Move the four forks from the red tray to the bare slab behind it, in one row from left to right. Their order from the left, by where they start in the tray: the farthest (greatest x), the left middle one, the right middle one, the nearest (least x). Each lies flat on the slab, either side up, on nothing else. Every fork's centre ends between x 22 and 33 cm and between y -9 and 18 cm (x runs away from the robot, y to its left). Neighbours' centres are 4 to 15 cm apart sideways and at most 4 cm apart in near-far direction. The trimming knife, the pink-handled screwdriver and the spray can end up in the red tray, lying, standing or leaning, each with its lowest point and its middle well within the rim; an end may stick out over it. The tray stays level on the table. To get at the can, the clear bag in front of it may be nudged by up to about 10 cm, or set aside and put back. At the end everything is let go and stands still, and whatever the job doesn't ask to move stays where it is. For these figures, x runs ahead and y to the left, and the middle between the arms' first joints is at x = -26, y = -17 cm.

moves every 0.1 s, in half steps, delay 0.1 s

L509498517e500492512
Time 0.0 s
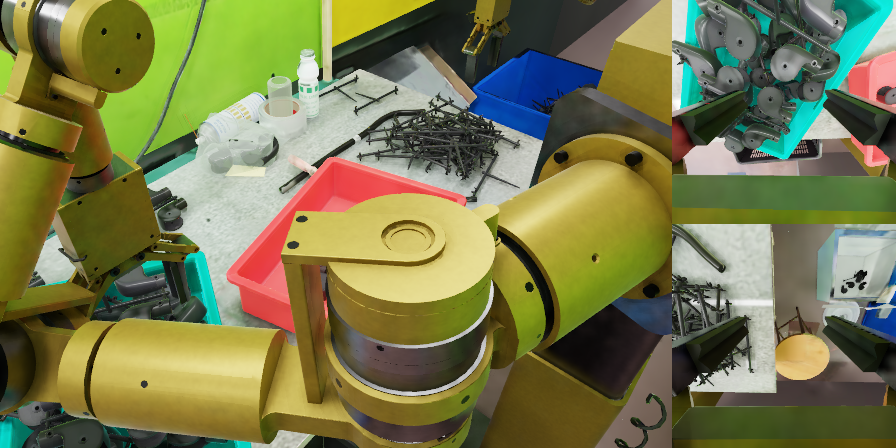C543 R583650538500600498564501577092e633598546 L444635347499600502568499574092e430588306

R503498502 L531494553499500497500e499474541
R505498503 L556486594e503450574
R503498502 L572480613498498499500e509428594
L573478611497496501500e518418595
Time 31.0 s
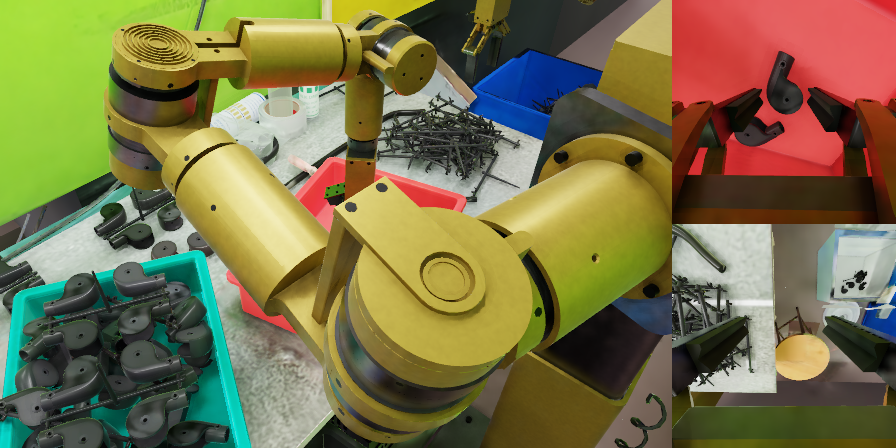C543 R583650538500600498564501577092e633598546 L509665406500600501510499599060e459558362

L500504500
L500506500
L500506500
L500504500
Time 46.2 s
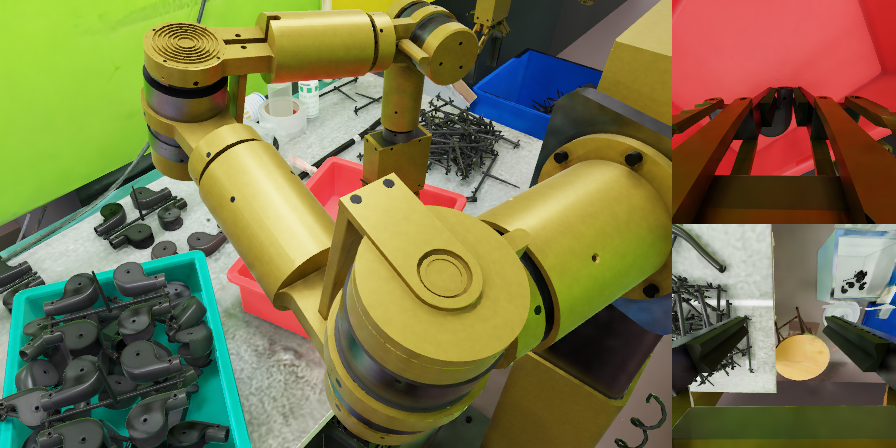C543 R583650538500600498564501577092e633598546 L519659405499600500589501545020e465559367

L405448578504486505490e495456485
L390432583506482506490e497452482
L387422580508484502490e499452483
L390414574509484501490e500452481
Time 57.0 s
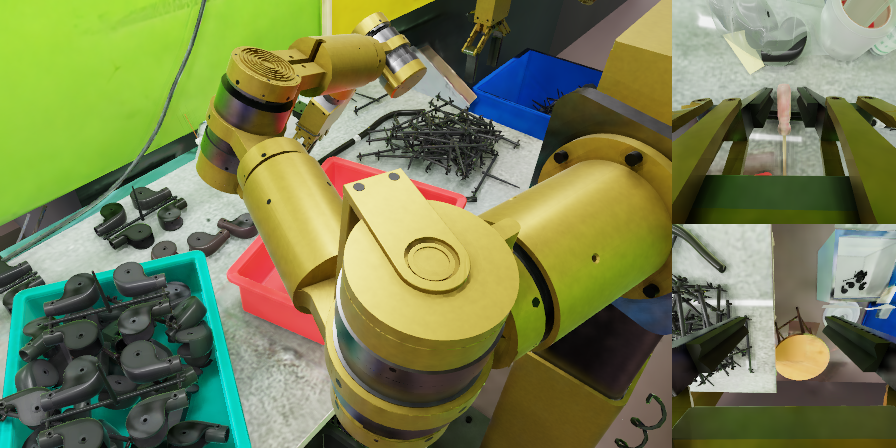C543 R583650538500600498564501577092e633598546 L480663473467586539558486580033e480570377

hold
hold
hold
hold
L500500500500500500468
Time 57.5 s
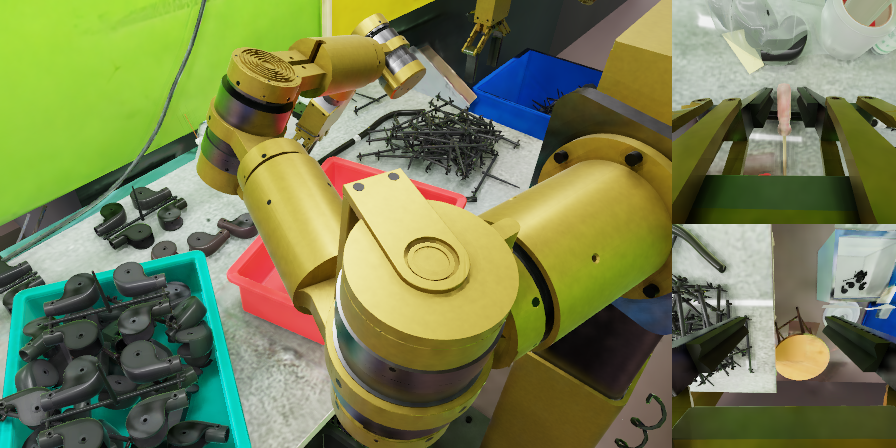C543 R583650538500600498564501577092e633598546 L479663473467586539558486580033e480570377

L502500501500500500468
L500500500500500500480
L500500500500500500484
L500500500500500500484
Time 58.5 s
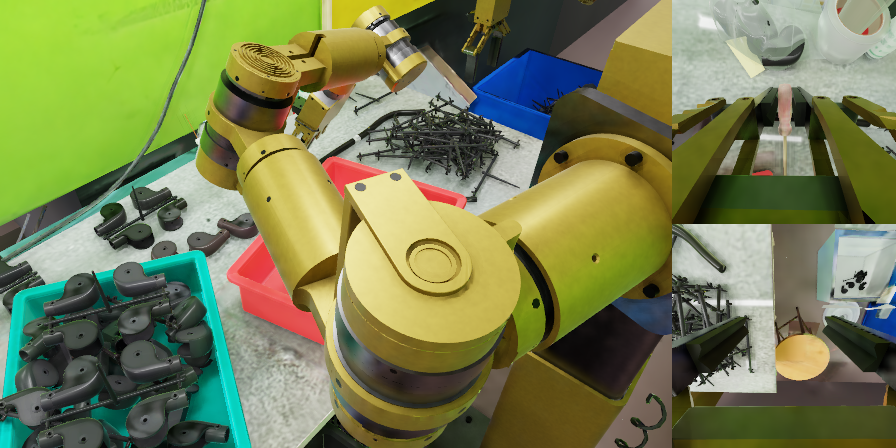C543 R583650538500600498564501577092e633598546 L479659473467586539558486580017e481568377

L512480523
L513482522
L509490512
L504496505
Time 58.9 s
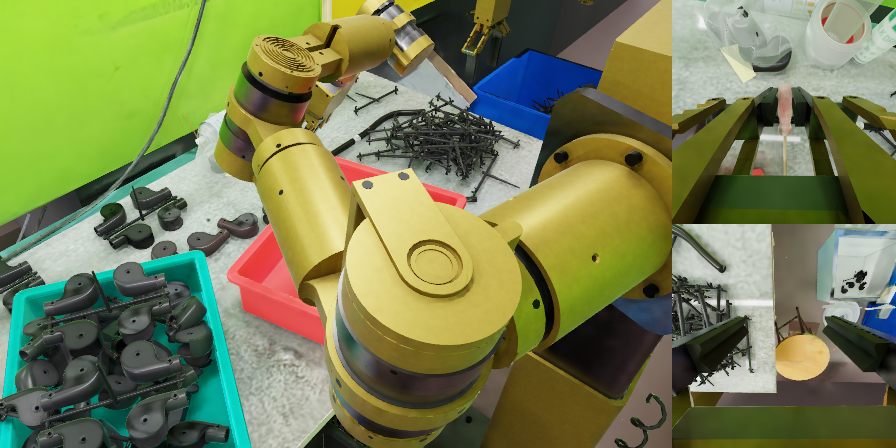C543 R583650538500600498564501577092e633598546 L481656477467586539558486580017e485568379

hold
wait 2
L511492497501500498490e495492497
L538474488502500492490e494470494
L570450472503498488490e493440489
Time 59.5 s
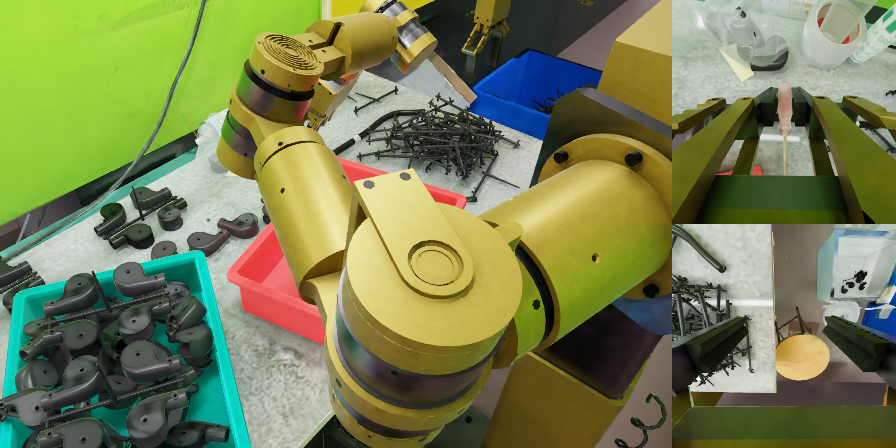C543 R583650538500600498564501577092e633598546 L484655477468586540558485580017e486565378

L587430452503496488490e496418484
L595422426502496489490e498402476
L584426406501496494490e501398468
L562434392498496499490e504402463
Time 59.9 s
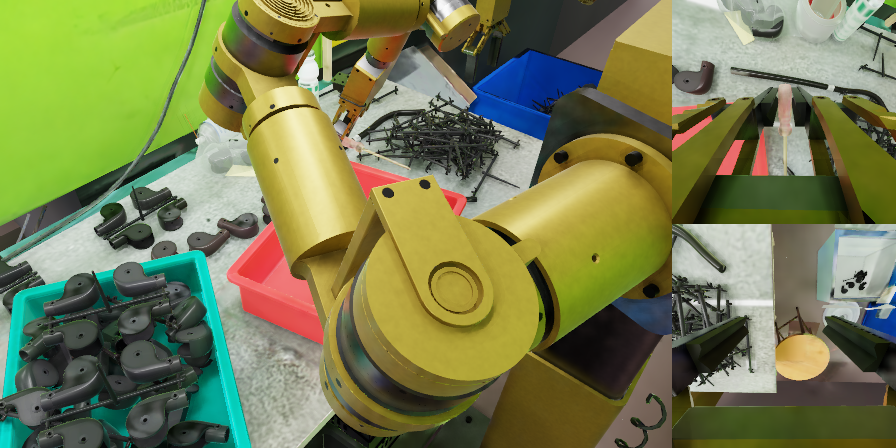C543 R583650538500600498564501577092e633598546 L503643463475589539552479582017e485550375

L538448393496496502490e506412462
L518462415498494503490e508434467
L506476448e506460478
L501488479e503482490
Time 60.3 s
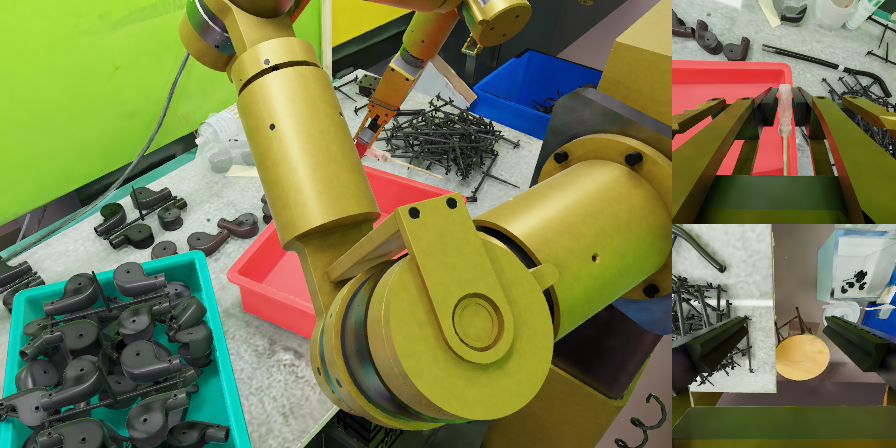C543 R583650538500600498564501577092e633598546 L511634442473590535549481585017e486534368

L499496497
hold
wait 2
L492512498499500502490e496512507
L476546493498500503490e475546518
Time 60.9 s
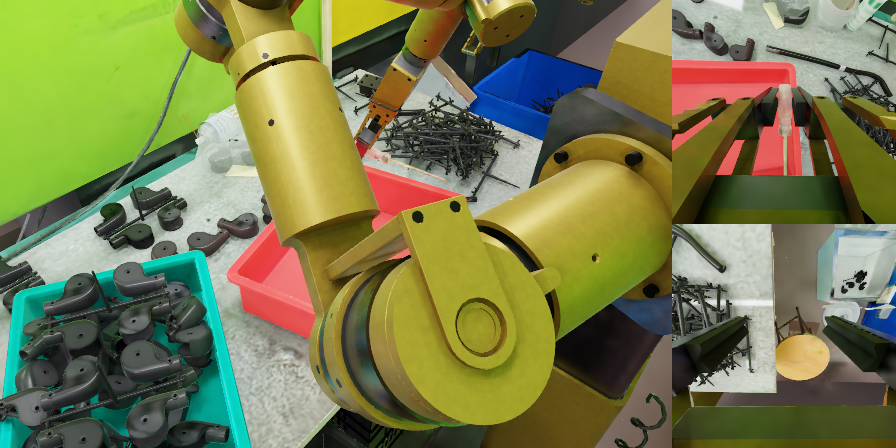C543 R583650538500600498564501577092e633598546 L510634441473589535549481585017e485534367

L464590483493500503490e451590527
L461620472492500502490e440624527
L471624466494500499490e443632517
L485610463e454620507
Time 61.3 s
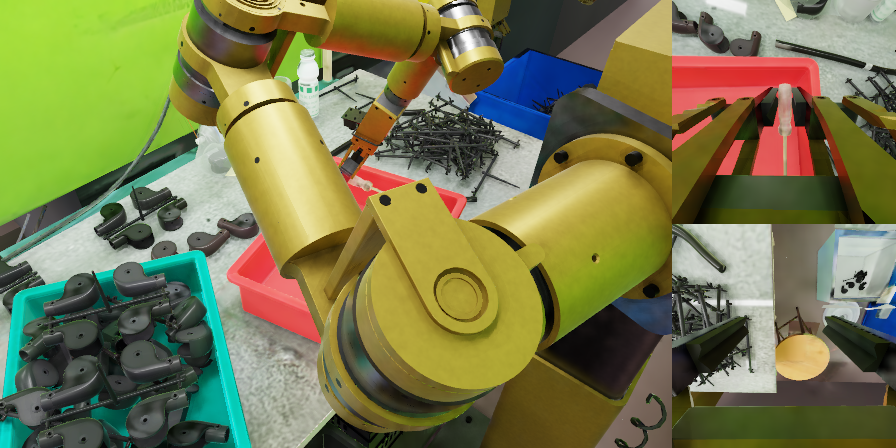C543 R583650538500600498564501577092e633598546 L502654438470589534550485585017e476552371

L492576470e471582501
L500536484e491534499
L500510496
hold
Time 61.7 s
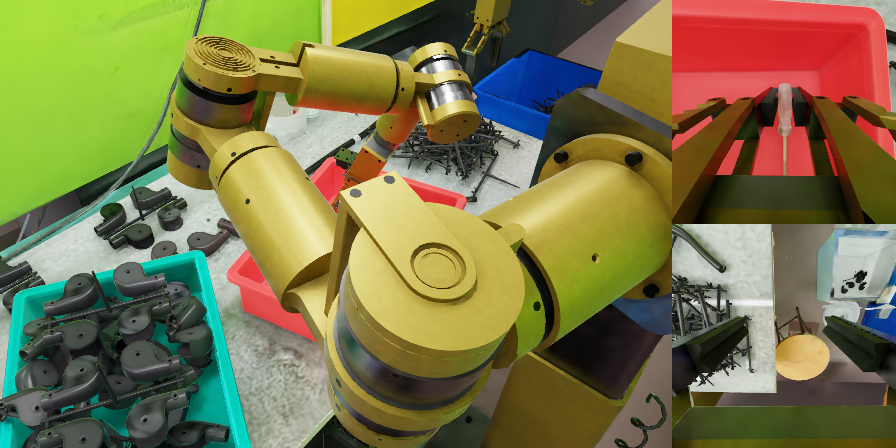C543 R583650538500600498564501577092e633598546 L501663434471590532549485586017e471565372

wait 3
L500504500
L500506500
L500504500
L500504500
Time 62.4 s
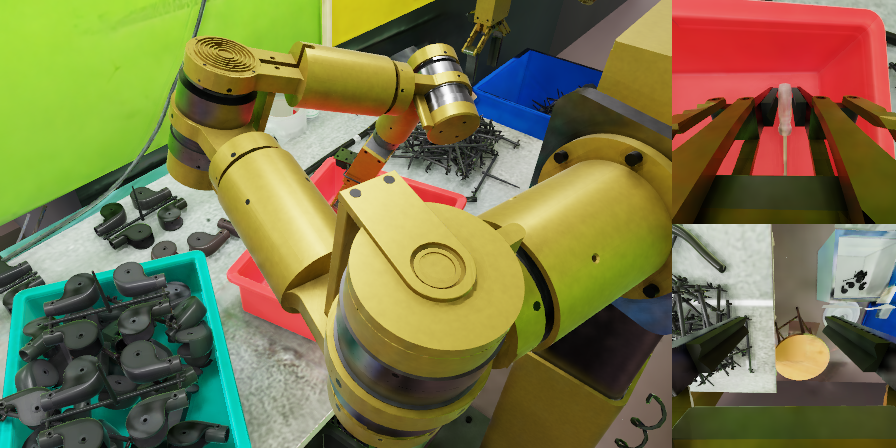C543 R583650538500600498564501577092e633598546 L501664434471590532549485586017e471565372

L500506500
L500506500
L500506500
hold
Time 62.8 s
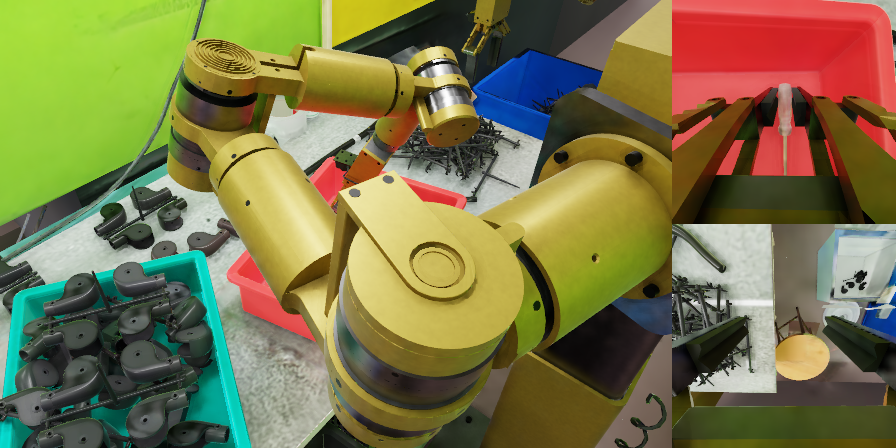C543 R583650538500600498564501577092e633598546 L501665434470590532550485586017e471566372

hold
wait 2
L500500500500500500515
L501500498500500500515
L501500498500500500513
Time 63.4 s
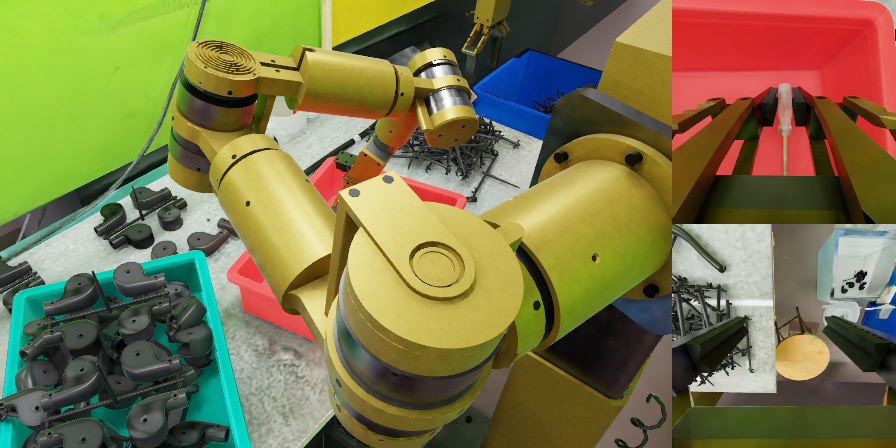C543 R583650538500600498564501577092e633598546 L501665434471590532549485586023e471566372

hold
hold
hold
hold
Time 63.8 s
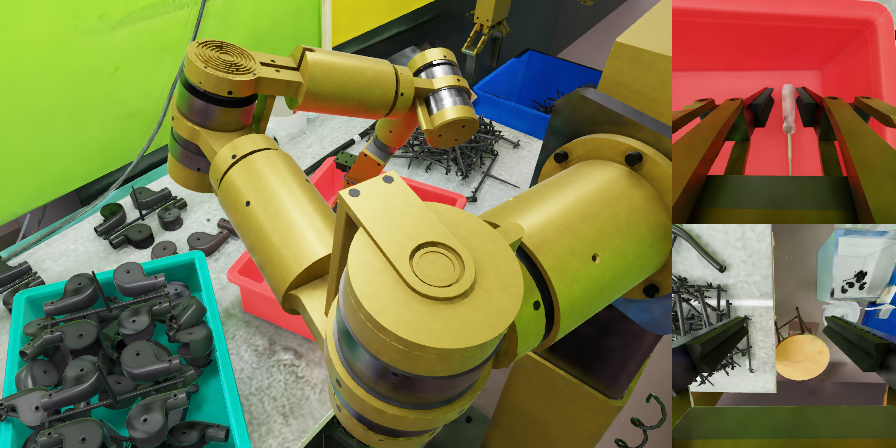C543 R583650538500600498564501577092e633598546 L501665434471590532549485586030e471566372

L504490498
L507478492
L508474491
L509472493
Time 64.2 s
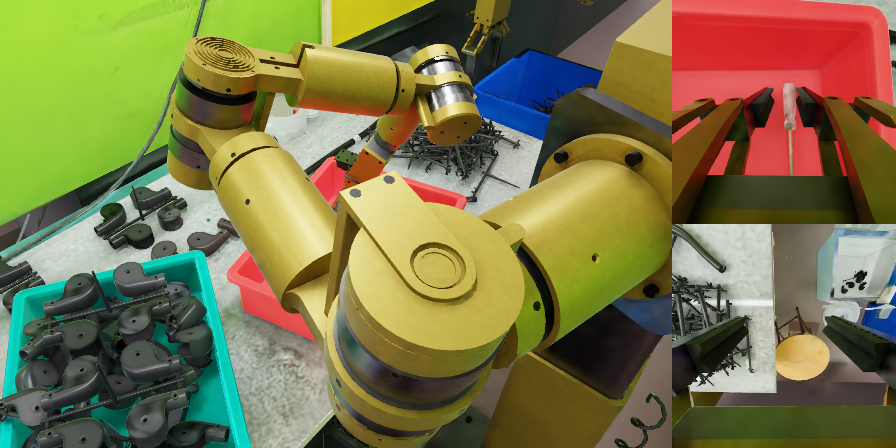C543 R583650538500600498564501577092e633598546 L502663433471590532549486586030e471565372

L509472493
L507484497
L503494499
hold
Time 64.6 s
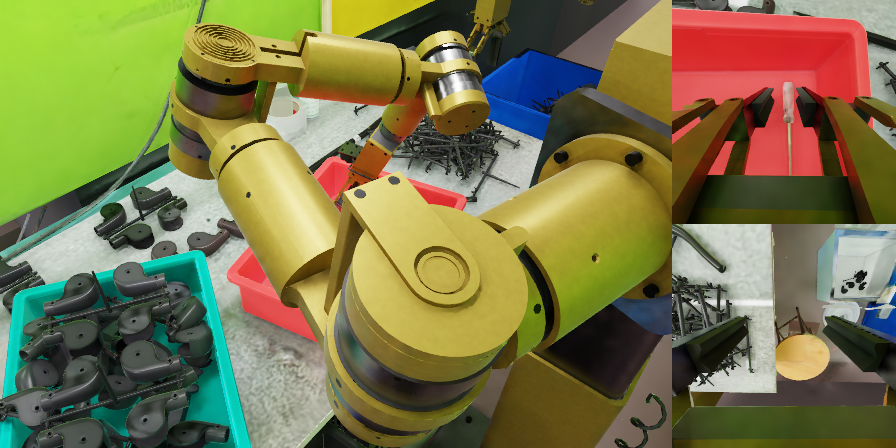C543 R583650538500600498564501577092e633598546 L503659432471590532549485586030e471561371

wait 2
L498482511502508501500e492486493
L496440535510528503500e472450472
L494388552520548505500e451414445
L494352552527556509500e442398421
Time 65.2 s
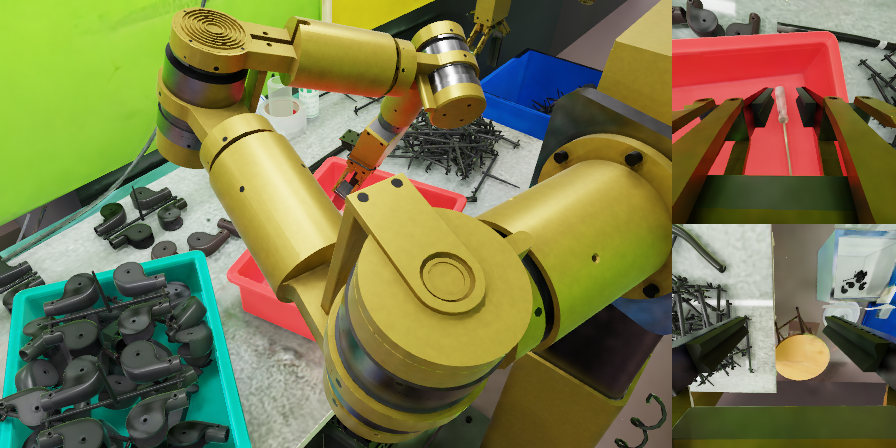C543 R583650538500600498564501577092e633598546 L504648437477587543567482572030e468553366

L498354538525552513500e450406419
L501396522517534510500e470436440
L497452510510512503500e489472472
L496488502
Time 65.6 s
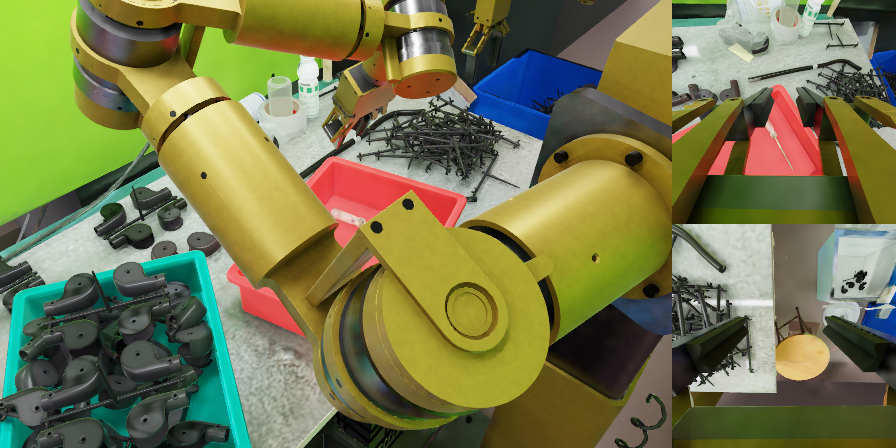C543 R583650538500600498564501577092e633598546 L505627443486579559584478549030e460540355

hold
hold
hold
L501500505e503498502
L502500520503500499500e506500506
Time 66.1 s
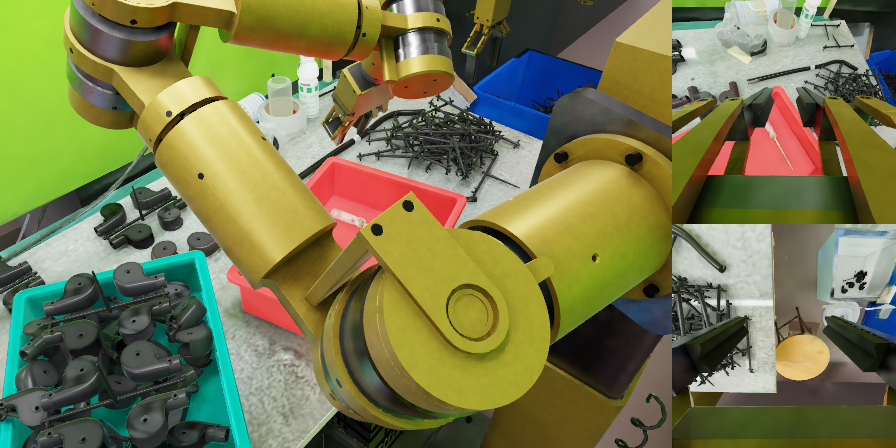C543 R583650538500600498564501577092e633598546 L505627443486579559584478549030e460539355

L503502541505502499500e508500507
L503504562507506500500e510500511
L497502580511508502500e513500513
L491500593512510503500e516502516
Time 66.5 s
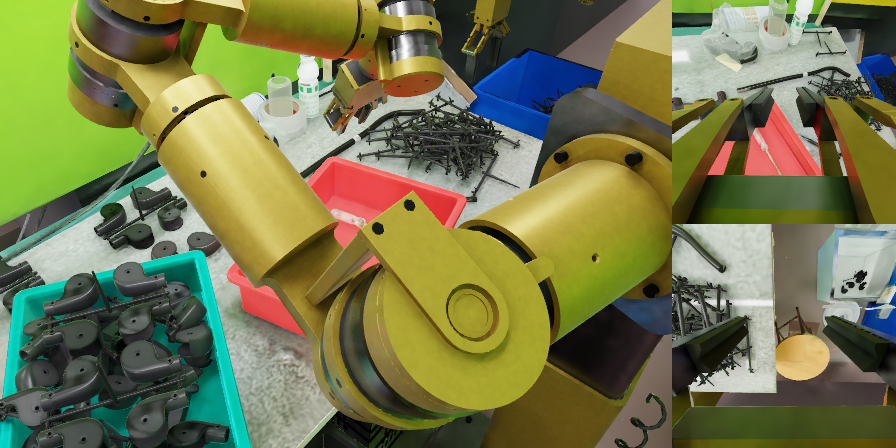C543 R583650538500600498564501577092e633598546 L505627456489576565586474544030e462539357

L486500601515512506500e519502518
L479500609517514510500e522504522
L473502607515518514500e523506523
L468504604514522520500e523506523
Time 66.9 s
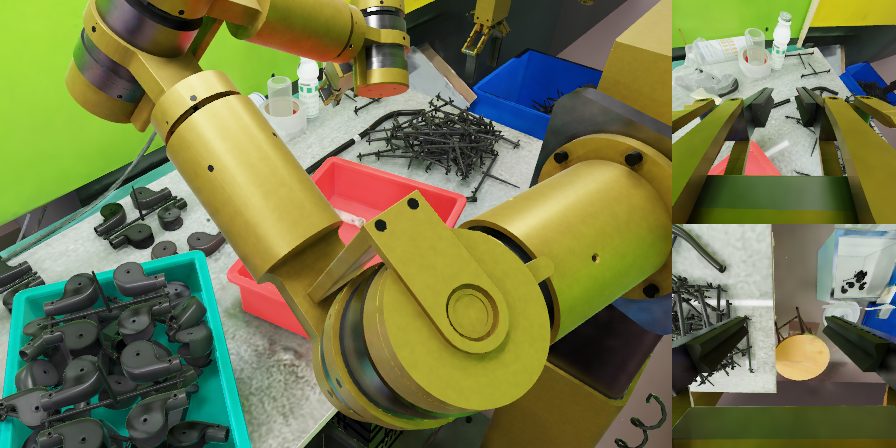C543 R583650538500600498564501577092e633598546 L503626479493567574592475530030e466540361

L464506600513526524500e525506524
L461512584510530529500e523508523
L458520570506532534500e523510523
L456528555502534536500e524510522
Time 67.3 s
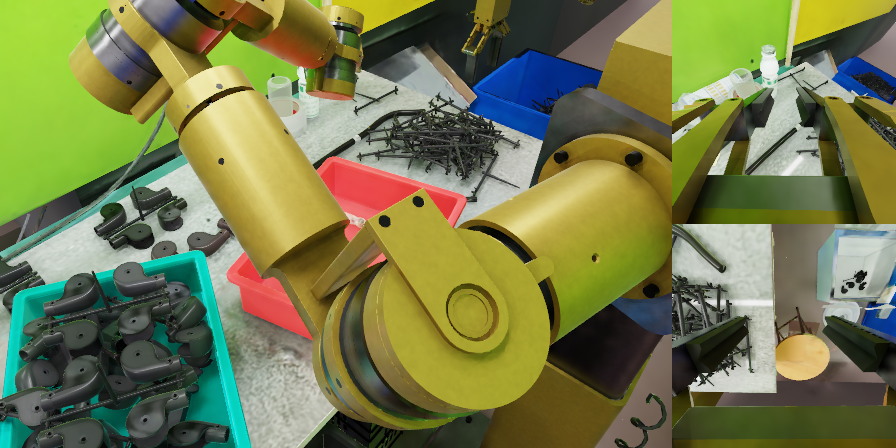C543 R583650538500600498564501577092e633598546 L496627498498559580600494507030e471541365

L456536539498534538500e524510522
L448546520493534540500e523510521
L448550506489532538500e521512519
L439552494485530537500e520510517
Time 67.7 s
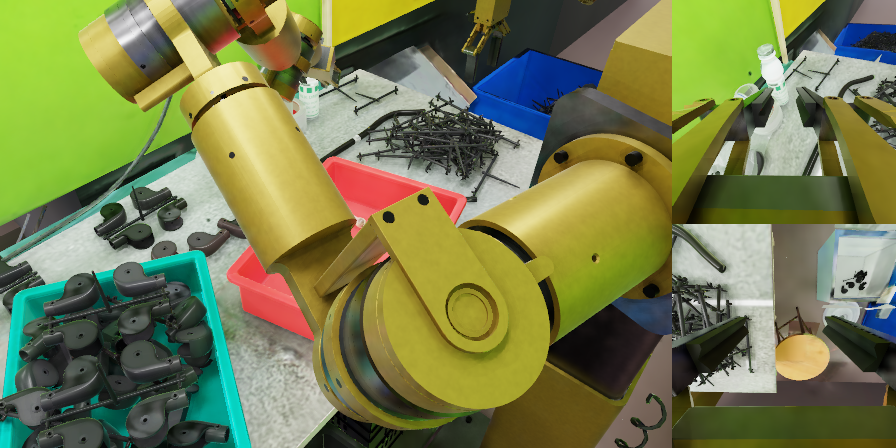C543 R583650538500600498564501577092e633598546 L488635503502562579597518483030e475543369

L442550484482526534500e520510517
L438546479482524534500e515510514
L441540474484520530500e512508512
L449530476486514524500e509506508
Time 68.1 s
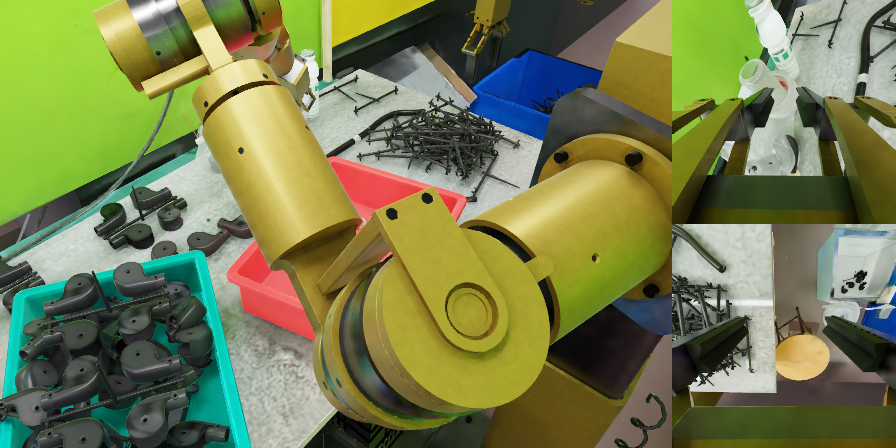C543 R583650538500600498564501577092e633598546 L474647498500573569583539460030e478545372

L463524480488510516500e508506507
L476512490494506510500e505502503
L491506495e502500501
hold
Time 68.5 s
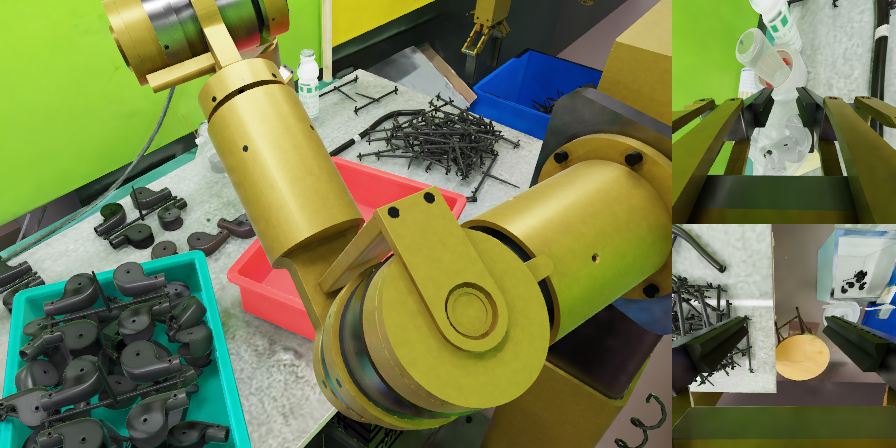C543 R583650538500600498564501577092e633598546 L469650495497576565577543453030e479546373

hold
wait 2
L502500504500502500500e496506500
L504504512500508504500e492520502
L498508520498514511500e489538507
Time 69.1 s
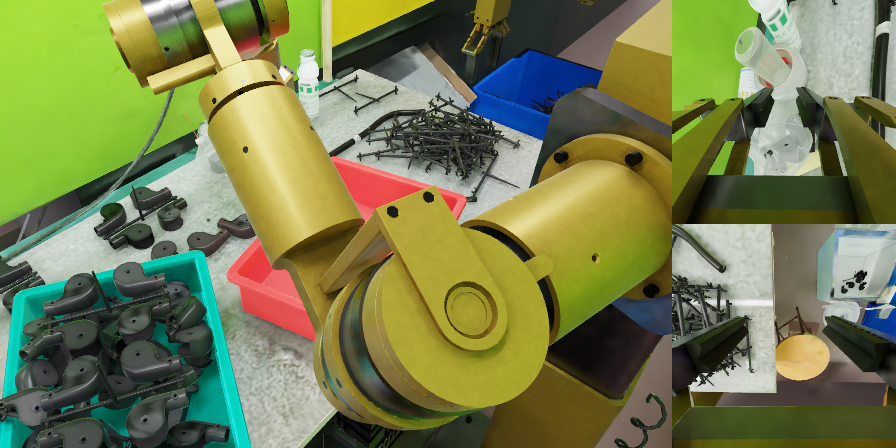C543 R583650538500600498564501577092e633598546 L470650496497576564576544452030e479548373

L482514519496514514500e486552508
L462516512495508516500e486556508
L452516506496502514500e490548506
L461512503497500510500e493534503
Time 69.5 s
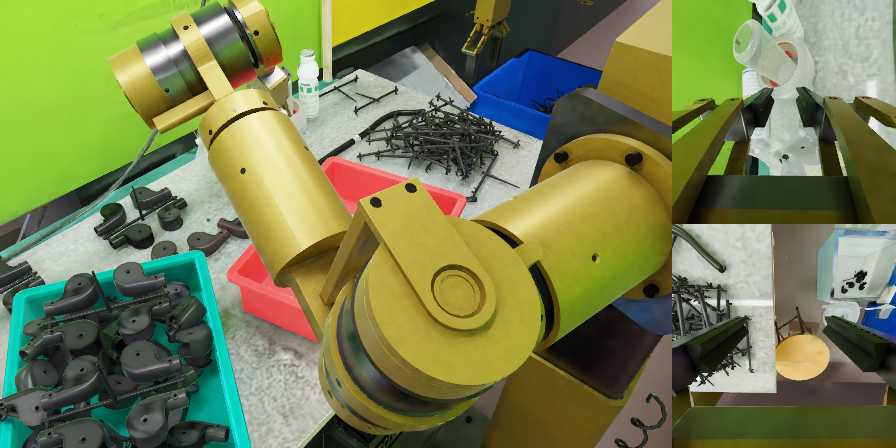C543 R583650538500600498564501577092e633598546 L463652499493578562566551444030e477557375

L484508500e497516501
hold
hold
hold
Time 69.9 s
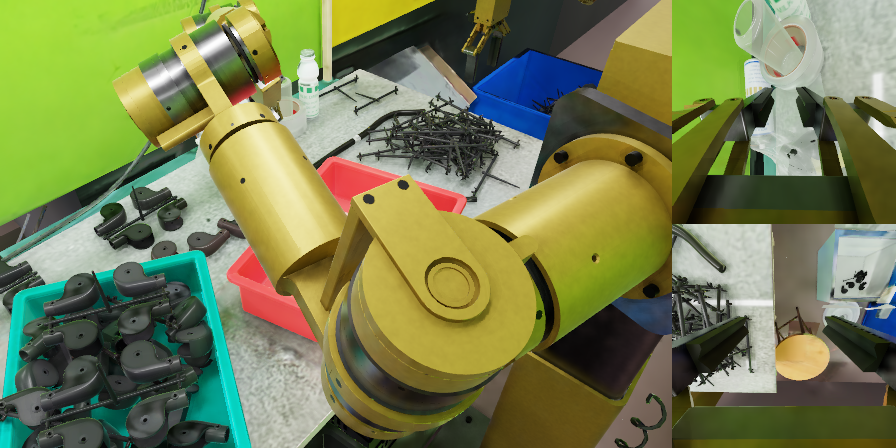C543 R583650538500600498564501577092e633598546 L461653499491578562565551444030e476560375

hold
L497512501500500500470
L496524500500500500470
L497526498500500500482
L499526497
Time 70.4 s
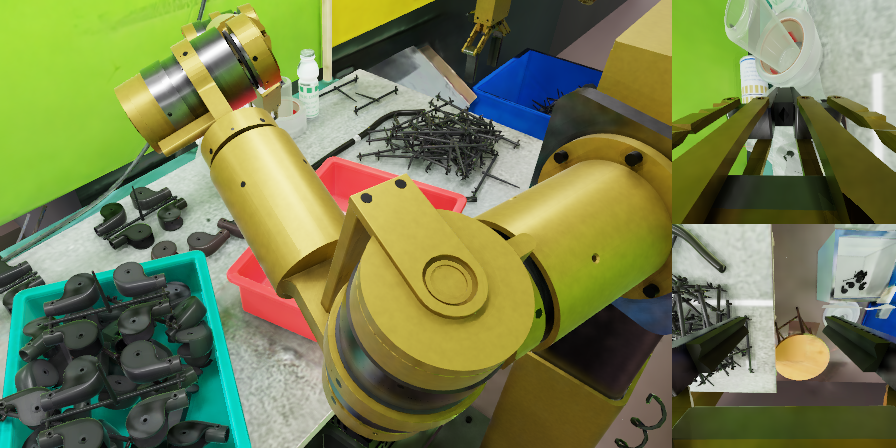C543 R583650538500600498564501577092e633598546 L461656499491578561566551444000e476562375

L501528498
L501530498
L501532498
L500518500
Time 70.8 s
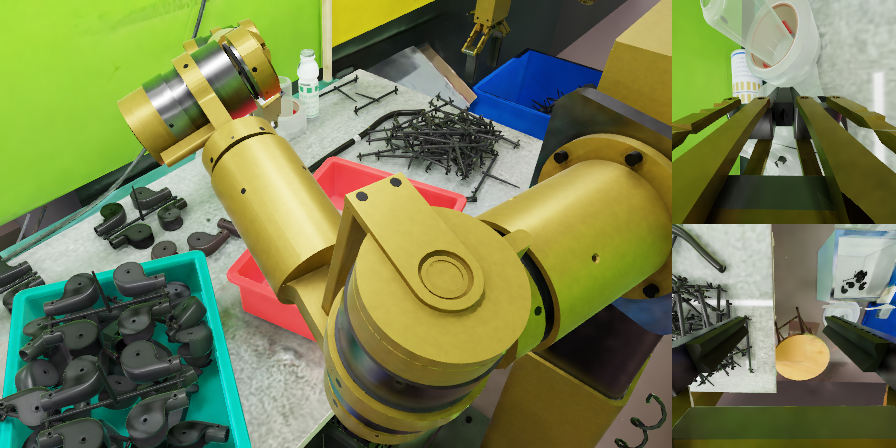C543 R583650538500600498564501577092e633598546 L460661499491578562566551444000e475565376

L502514497
L500512496
L501510491
L502508489
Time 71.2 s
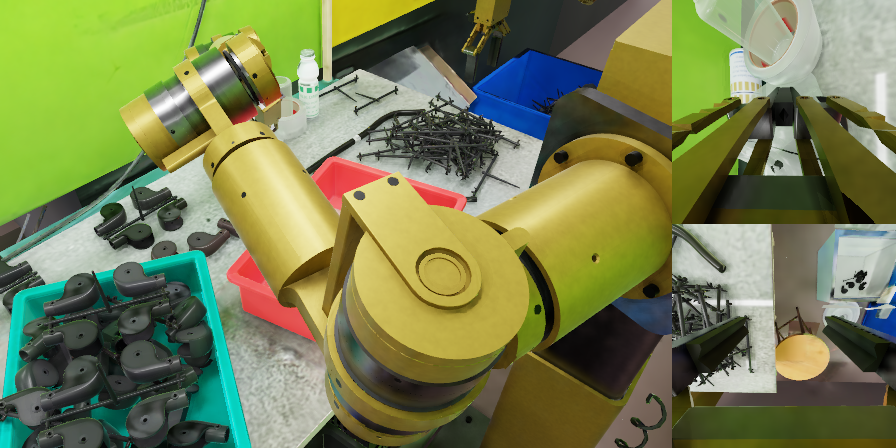C543 R583650538500600498564501577092e633598546 L460663500491578563566552445000e475566375

L501504479
L500502472
L500500469
L500500469
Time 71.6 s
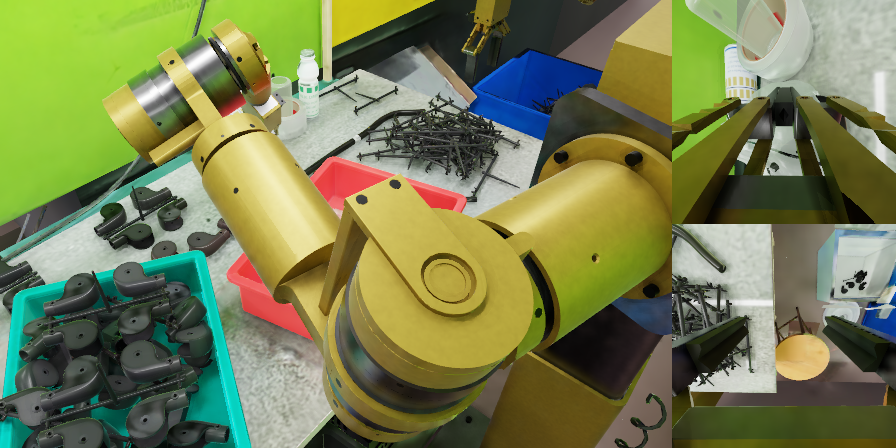C543 R583650538500600498564501577092e633598546 L461664495491578562565552445000e472561373

L500500469
L500500469
L499498471
L499500471
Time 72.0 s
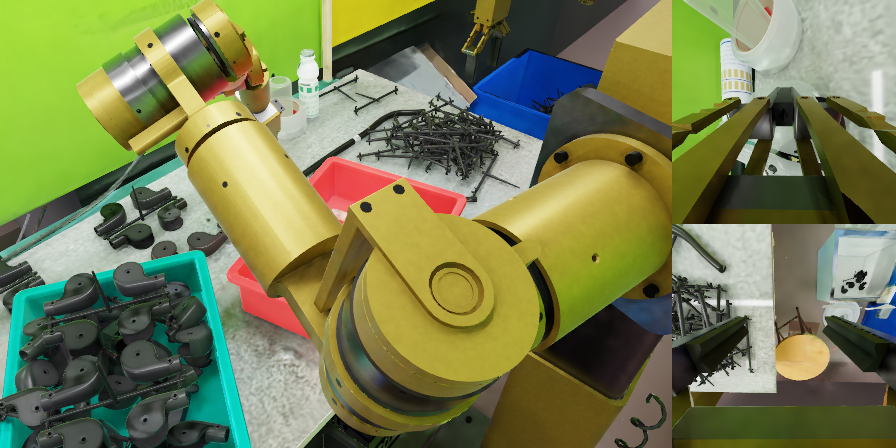C543 R583650538500600498564501577092e633598546 L461664489491578562565552445000e469555370

L497500470
L498500468
L499500471
L499500474
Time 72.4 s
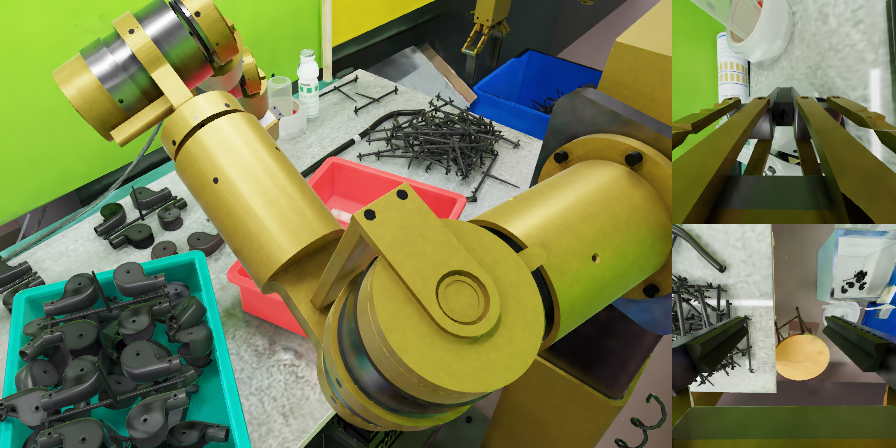C543 R583650538500600498564501577092e633598546 L461664484491578562565552445000e467551368

L500500477
L499500478
L500500481
L499500486
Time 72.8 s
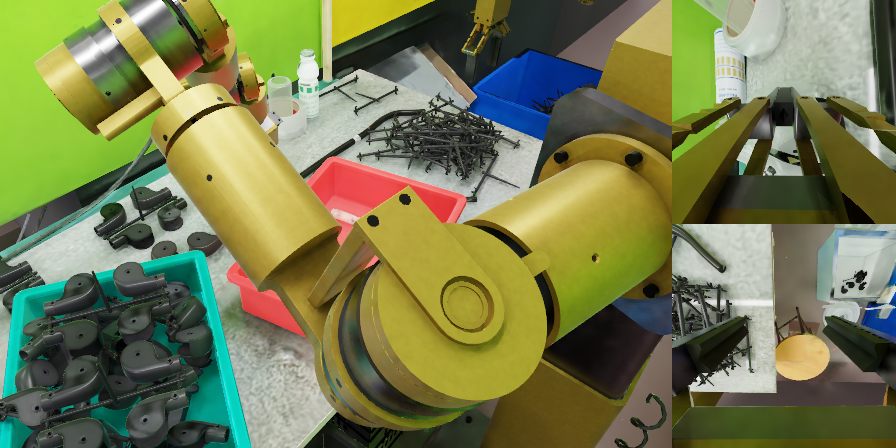C543 R583650538500600498564501577092e633598546 L460664479491578562565552445000e465548365

L500500488
L500498488
L501494491
L500490496
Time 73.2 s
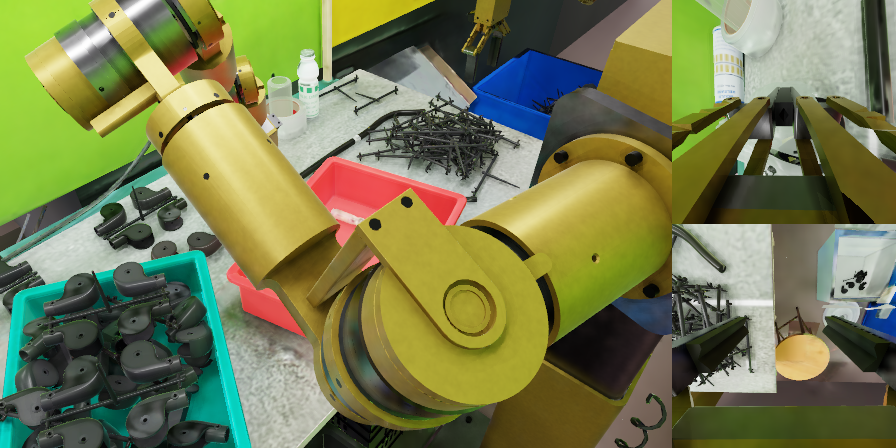C543 R583650538500600498564501577092e633598546 L461664477491578562565552445000e465546364

L499482502
L500474504
L500470507
L500476507
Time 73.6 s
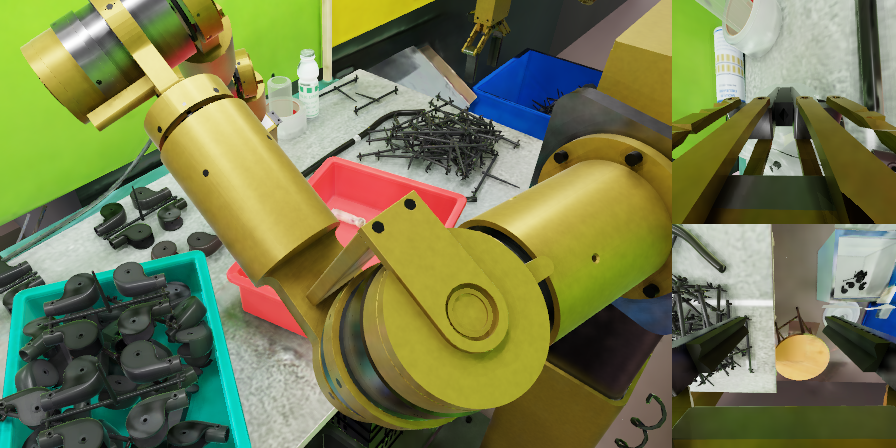C543 R583650538500600498564501577092e633598546 L460661476491579561565551444000e465544364

L500488504
L499496502
hold
hold
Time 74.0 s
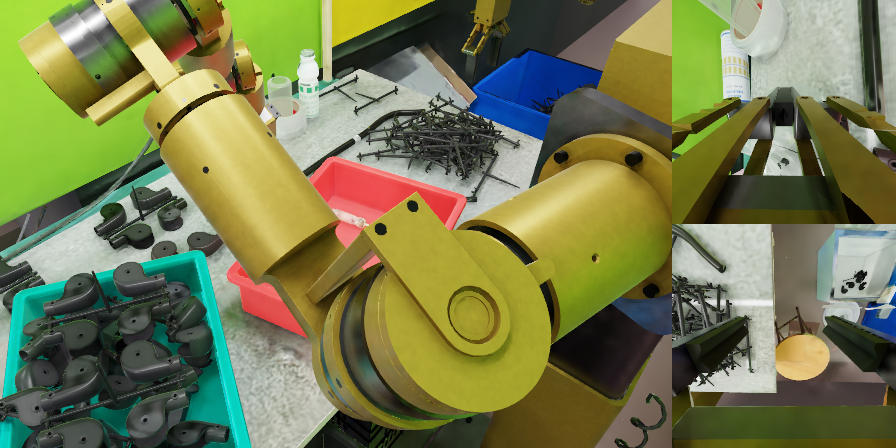C543 R583650538500600498564501577092e633598546 L460659476491579561565551444000e466543363

hold
R500498500500500500460 L498492503500500500540
R500498500500500500460 L496486507500500500540
R500498500500500500460 L495484509500500500540
R500498500500500500463e517474510 L495486509500500500537
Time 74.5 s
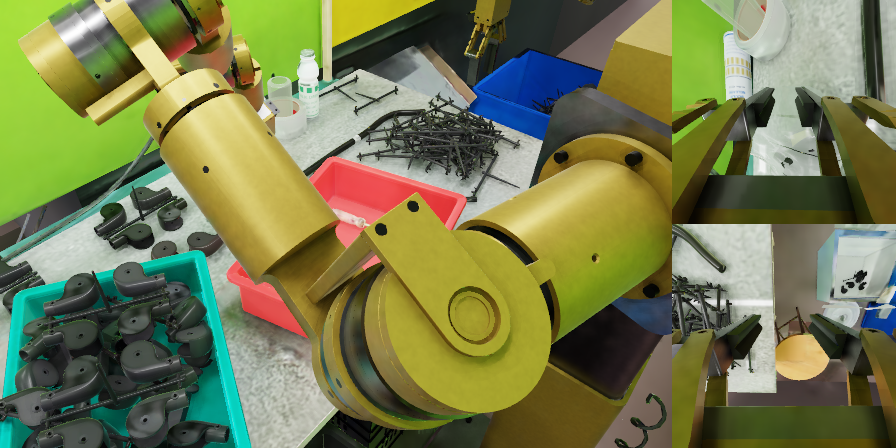C543 R583650538500600498564501577046e633597546 L459657477491579561566551444042e466543363

R500498500500500500480e522468513 L496486507500500500523
R505494508501500498491 L496488507500500500512
L496488507
R498500496 L497490505
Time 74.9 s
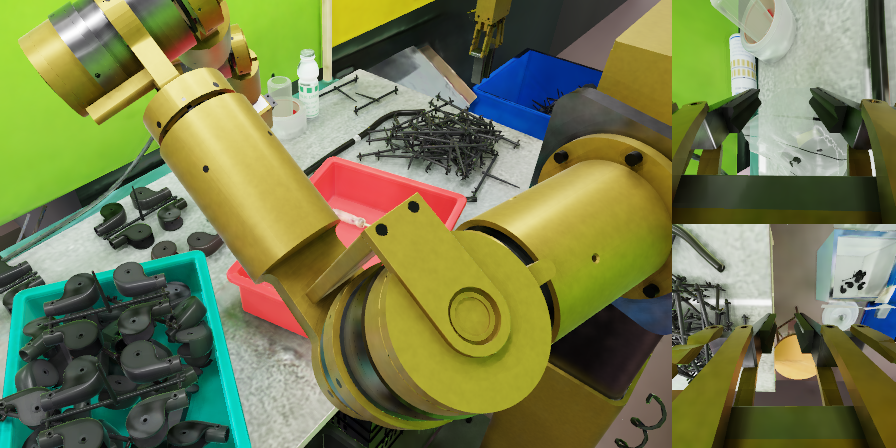C543 R583650538501600498563501577024e635594547 L459655478491579561566551444064e466542363

Re520474510 L498492503
Re520472510 L498492503
R502496504 L498492503
L498494503
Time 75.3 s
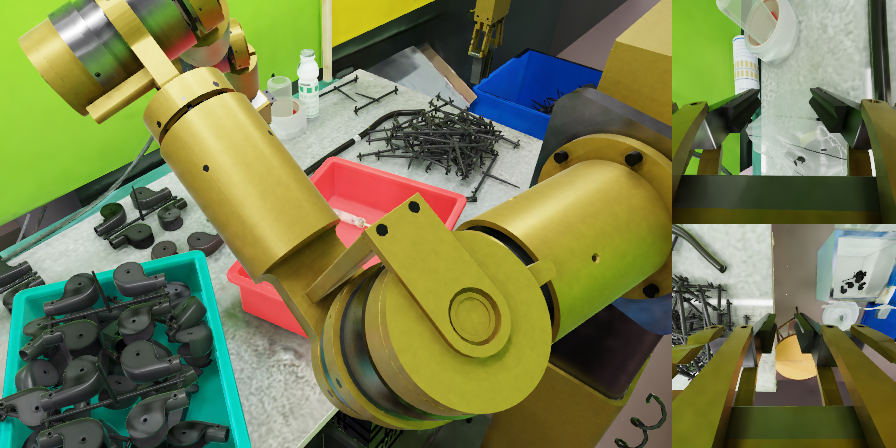C543 R583649538501600498563501577024e636592548 L458653479491579561566551444064e466542363

L500494504
Re515480506 L500494504
R501498498e515478506 L498496503
R502496504 L498496503
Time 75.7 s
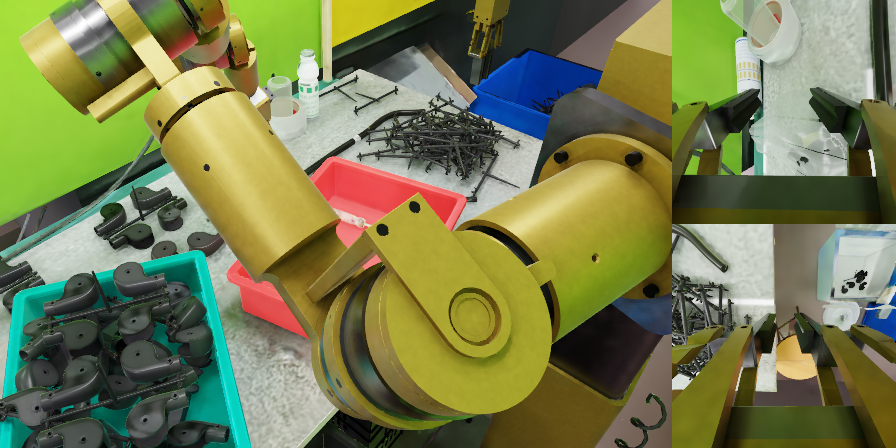C543 R583649538501600498563501577024e637590549 L458652480491579561566551444064e466542363

L499496502
L499494502
L499494502
L498496503
